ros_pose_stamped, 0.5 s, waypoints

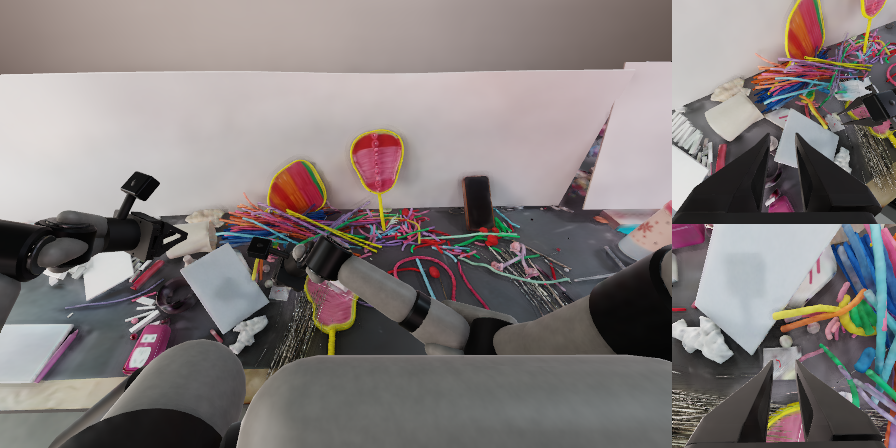R 407 204 51, 12 57 -81, 99 -15 5, 26. L 420 394 204, 65 -31 -69, -42 -91 1, 30. Base. Camera 66 61 592, 70 0 -71, 0 -100 0
right_pose: {position: {x: 0.4075, y: 0.2041, z: 0.0514}, orientation: {x: -0.717, y: -0.627, z: -0.245, w: 0.181}}
right_gripper: {position: 0.0262}
left_pose: {position: {x: 0.4201, y: 0.3944, z: 0.2038}, orientation: {x: 0.899, y: -0.196, z: 0.380, w: 0.091}}
left_gripper: {position: 0.0297}
base: {forward: 0.0000, left: 0.0000, turn_left: 0.000}

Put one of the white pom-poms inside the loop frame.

right_pose: {position: {x: 0.4197, y: 0.2392, z: 0.0141}, orientation: {x: -0.691, y: -0.652, z: -0.254, w: 0.182}}
right_gripper: {position: 0.0261}
left_gripper: {position: 0.0299}
